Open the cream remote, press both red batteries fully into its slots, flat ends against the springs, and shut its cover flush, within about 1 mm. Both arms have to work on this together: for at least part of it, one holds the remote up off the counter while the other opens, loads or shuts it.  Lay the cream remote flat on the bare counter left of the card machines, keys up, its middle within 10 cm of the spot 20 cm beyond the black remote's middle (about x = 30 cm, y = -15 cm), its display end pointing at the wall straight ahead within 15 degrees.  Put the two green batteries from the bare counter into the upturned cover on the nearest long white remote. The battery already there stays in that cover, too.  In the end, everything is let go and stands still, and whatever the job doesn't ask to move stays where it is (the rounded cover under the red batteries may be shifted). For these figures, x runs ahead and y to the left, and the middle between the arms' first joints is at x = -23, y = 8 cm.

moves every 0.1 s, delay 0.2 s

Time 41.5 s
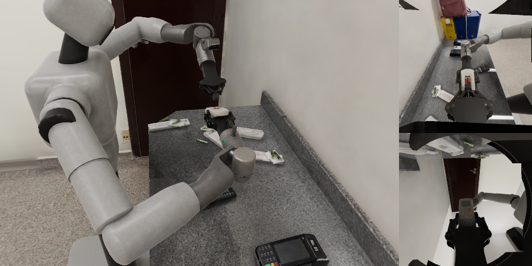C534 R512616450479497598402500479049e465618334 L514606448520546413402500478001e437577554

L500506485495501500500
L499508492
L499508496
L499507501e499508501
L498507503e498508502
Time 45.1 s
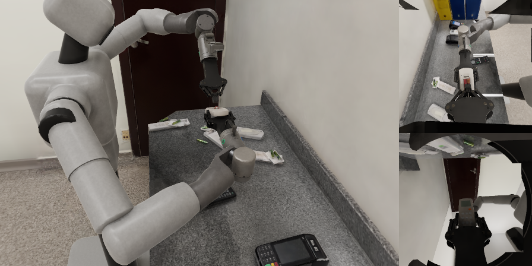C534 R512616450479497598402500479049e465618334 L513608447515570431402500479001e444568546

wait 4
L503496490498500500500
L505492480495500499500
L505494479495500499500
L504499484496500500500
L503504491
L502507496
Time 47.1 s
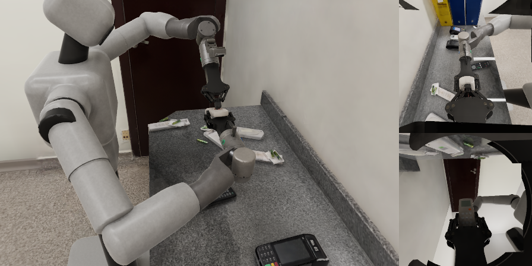C534 R512617450479498598402500479049e464618334 L515609440516566427402500479001e448570544

L501503501
L501503501
L500503501
L500502501
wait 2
L500501501496500499500
L500500502491500498500
L500500502487500498500
L500499501485500498500
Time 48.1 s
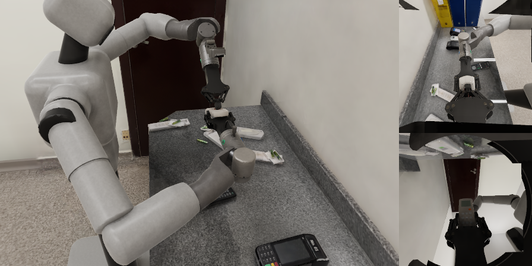C534 R512617450479498598402500479049e464618334 L515610440516563424402500480001e447572546

L500500501486500498500
L499500502488499498500
L499500501494499499500
hold
hold
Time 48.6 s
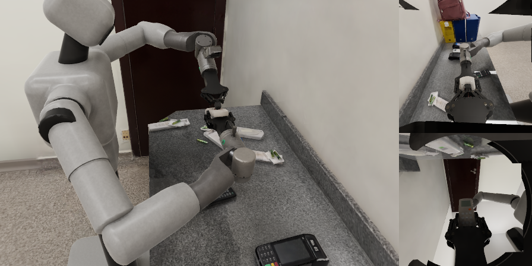C534 R512617450479498598402500479049e464618334 L515610440519544412402500479001e442581551

hold
L500501502
L500502503
L500503504
L500504505
L498498514506500502529
L497493523512500503529
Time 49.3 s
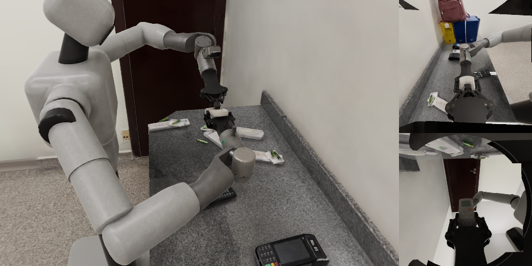C534 R512617450479497598402500479049e465618334 L515610441519543412402501480001e441581552

R504499499 L497497536515499503521
R502502499 L497500542514499501511
R498504501 L497499535511499501500
R498504500 L497497524508499501500
R499503500 L499496511503500499500
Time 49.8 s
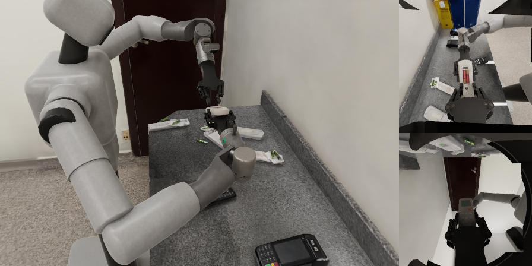C534 R513615450479497598402500479049e465618334 L512611454515560422402499480028e437576554

R499502500 L501495503
L501495499
L500496498
L500496498
L500496498
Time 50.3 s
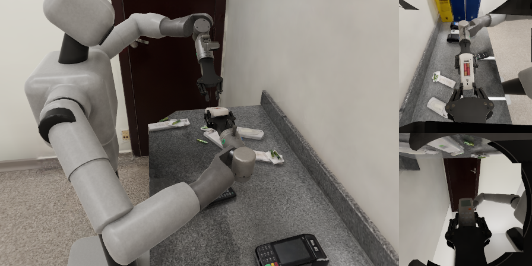C534 R512616450479497598402500479049e465618334 L511612460516565426402500479028e435573555

L500496499
L500497499
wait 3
L502508512506500502507
L505517524512500503507
L509529541519499504505
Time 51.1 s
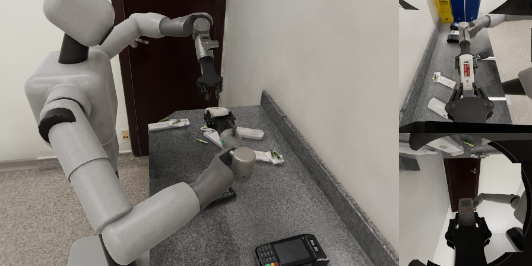C534 R512616450479497598402500479049e464618334 L511611461515566427402500480029e435573554

L509536550523499505500
L506539555522498505500
L503540556520498505500
L499542557518498504500
L497542556517498504500
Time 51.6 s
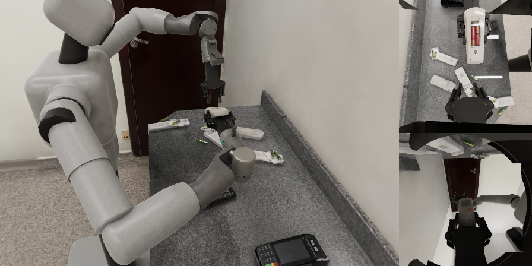C534 R512616450479497598402500479049e464618334 L514625480510586450402500480035e437568552

L495542556517498504500
L496542557516498504500
L495540553515498504500
L495539550514498504500e504497496
L495530536510499504500e505495495
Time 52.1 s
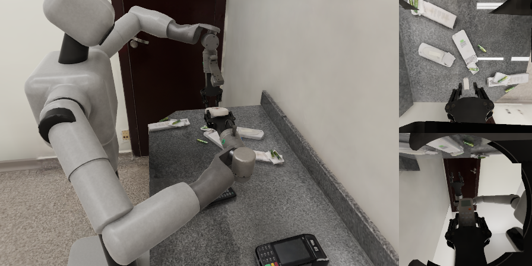C534 R512616450479497598402500479049e464618334 L513647510505598482403501477035e437567552

L497519527508499503500
L499509514504499501500
L499504506
L499502502
L499502502
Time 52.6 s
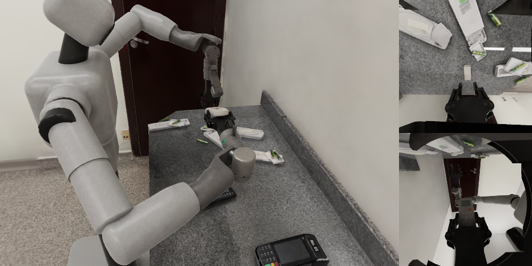C534 R512616450479497598402500479049e464618334 L511657524501600495403500476035e438566550

L499502502
L499502502
L499502502
L499501502
hold
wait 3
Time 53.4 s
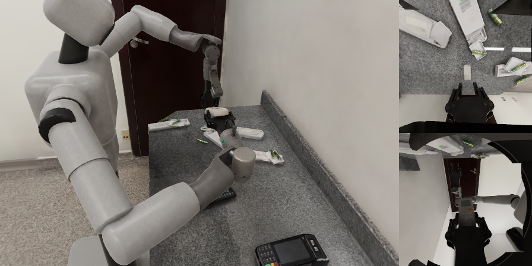C534 R512616450479497598402500479049e464618334 L511658524501600495403500476035e438567550

L499512500503500500500
L498523501505500501500
L496526498504501502500
L498521498
L499514499
L499508500
L500505499
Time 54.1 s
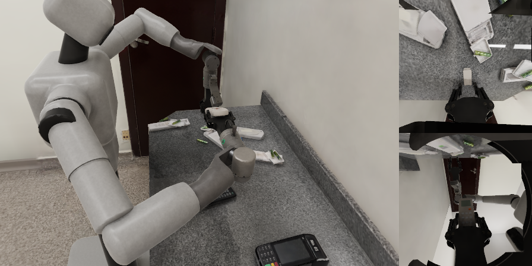C534 R512616450479497598402500479049e464618334 L511667525500600500403500476035e441569549

L500505499
L500505499500500500484
L499504499500500501484
L498504499500500501489
L498502499500500501495
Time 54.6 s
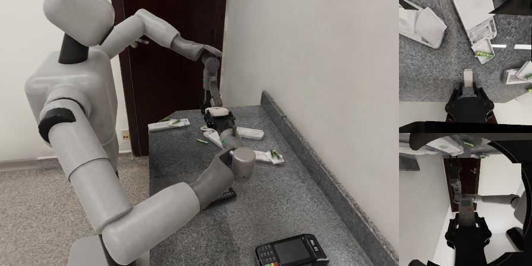C534 R512616450479497598402500479049e464618334 L511668525501600500403501475027e442570549

L498501499500500501495
L498502499500500501495
L498502498500501501505
L498502498
L498502499
L498502499
L498502499
L498501499
L498501499
L498501499
L498501499
L498502499
L498502499
L498501499
L498501499
L498487499
L498473499
L503456487497500498500
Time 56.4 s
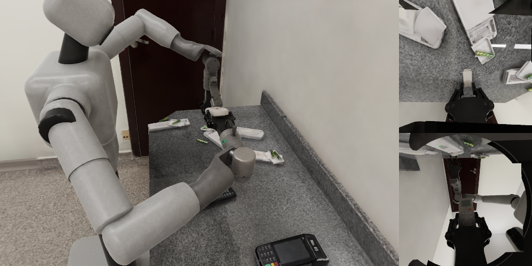C534 R512616450479497598402500479049e464618334 L511668525501600500403501476024e442570549

L505448476494500497500
L505446460490501496500
L505449452488501495500
L505451448487501495500
L505451448486501496500e497483493
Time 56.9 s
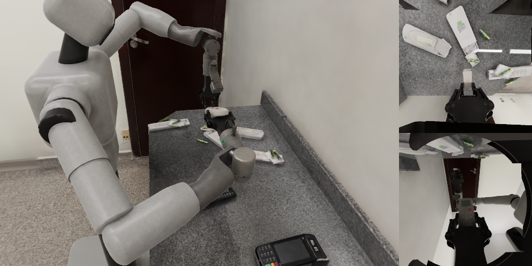C534 R512616450479497598402500479049e464618334 L510650516500600492403498476024e438563549

L504452447487502496500e499482491
L505452450489502495500
L504453447489501495500
L503455445490501496500
L501459443493502497500
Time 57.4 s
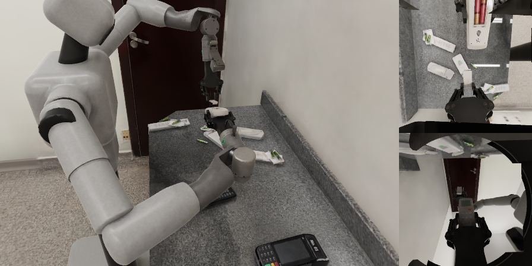C534 R512616450479497598402500479049e464618334 L512625487506594467403498478024e438556545

L500462442496501498500
L500473448
L501483456
L502499471
L502510481e507498490
